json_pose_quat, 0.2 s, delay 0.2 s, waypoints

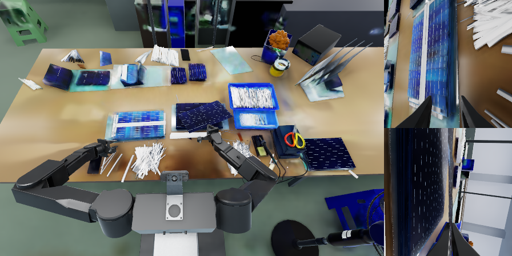R 572 -178 97, 93 25 -26, 24 10 97, 2. L 444 386 112, 62 -53 -58, -71 -5 -70, 32. Camera -132 -44 1197, 53 -2 -85, -2 -100 1
{"right": {"position": [0.572, -0.178, 0.097], "rotation": [0.381, 0.470, 0.638, 0.476], "gripper": 0.002}, "left": {"position": [0.444, 0.386, 0.112], "rotation": [0.077, -0.568, 0.684, -0.450], "gripper": 0.032}}

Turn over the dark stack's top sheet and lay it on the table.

{"right": {"position": [0.552, -0.178, 0.117], "rotation": [0.390, 0.474, 0.589, 0.527], "gripper": 0.001}, "left": {"position": [0.445, 0.386, 0.112], "rotation": [0.080, -0.569, 0.684, -0.449], "gripper": 0.033}}
